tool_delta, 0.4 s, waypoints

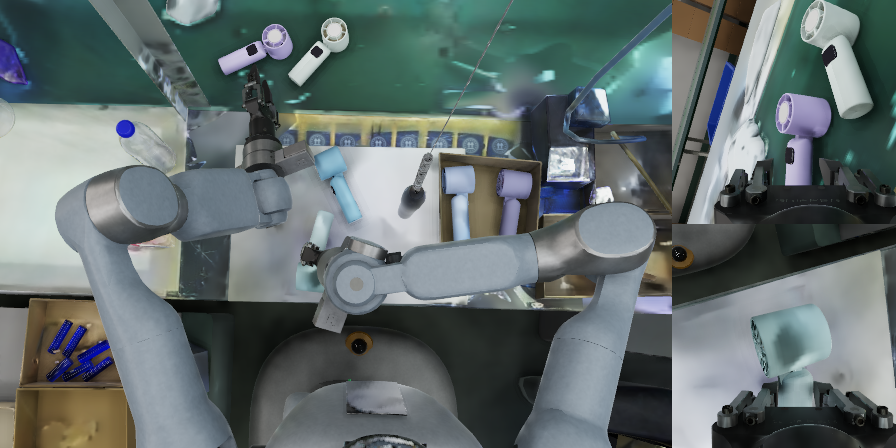R -47 1208 120, -24 94 24, -92 -30 27, 32. L -159 1220 466, -10 41 91, 33 87 -36, 45. Camera 1285, -1 99 14, 100 1 0

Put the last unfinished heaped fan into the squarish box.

R512365418495528467468 L500500500500500500501
